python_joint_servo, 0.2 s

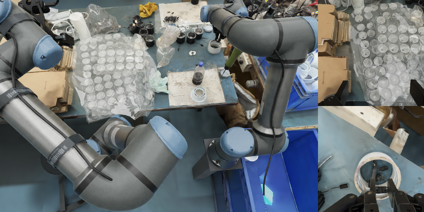R joints -89 -125 -80 -65 90 58, 700 -428 91, 0 0 -100, -85 -53 0, 20. L joints -44 -53 -110 -85 70 41, 373 363 430, 49 0 -87, 0 -100 0, 88. Camera -194 24 961, 46 -3 -89, -9 -100 -1
right.servo_j([-1.560, -2.181, -1.395, -1.135, 1.576, 1.010])
right.gripper.move(0.020)
left.servo_j([-0.776, -0.924, -1.923, -1.487, 1.213, 0.707])
left.gripper.move(0.088)

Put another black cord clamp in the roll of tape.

right.servo_j([-1.560, -2.194, -1.406, -1.112, 1.576, 1.010])
right.gripper.move(0.019)
